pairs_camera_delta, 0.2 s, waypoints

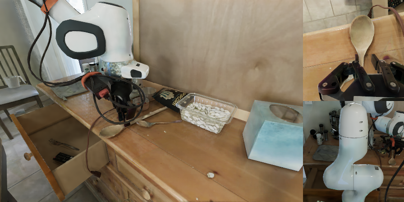R -98 70 523, -2 88 48, -62 -38 68, 36. Camera 339, -1 -88 -48

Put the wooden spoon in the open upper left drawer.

position x=+10 y=+11 z=+5 rotation rx=-0.4 ry=+0.5 rz=-1.2 grip=-1
